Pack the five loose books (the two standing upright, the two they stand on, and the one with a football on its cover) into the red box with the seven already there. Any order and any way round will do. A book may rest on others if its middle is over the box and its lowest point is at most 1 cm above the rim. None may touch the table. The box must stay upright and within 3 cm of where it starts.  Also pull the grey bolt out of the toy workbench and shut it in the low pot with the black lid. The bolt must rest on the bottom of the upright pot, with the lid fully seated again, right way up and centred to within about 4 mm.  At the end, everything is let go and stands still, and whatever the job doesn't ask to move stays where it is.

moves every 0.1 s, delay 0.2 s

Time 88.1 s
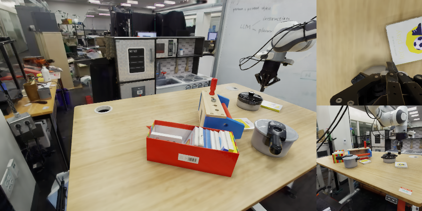C527 R653579460499600500548501413000e678489344

R503502508
R502498506
R501496504
R501496501
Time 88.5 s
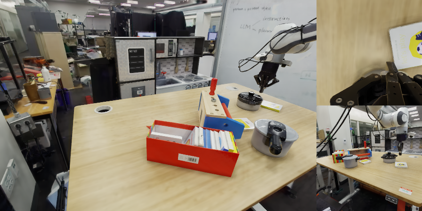C527 R653581462499600500551500414000e678491346

R501497499
R501499498
R500500498
R500500498
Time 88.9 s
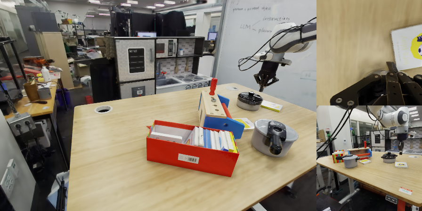C527 R653580463499600500551500414000e677492347

R500500498
R500500498
R500500498
R500500498
R500500498
R500500498
R498508501
R496516505
R496526506
R496532507
R497528509
R498525510
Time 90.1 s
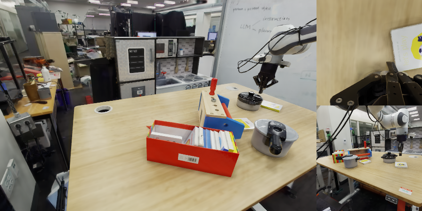C527 R653584462500600499552499414000e677494347

R498521509
R498518509502502500500
R498516508502502500500
R497514508502502500500
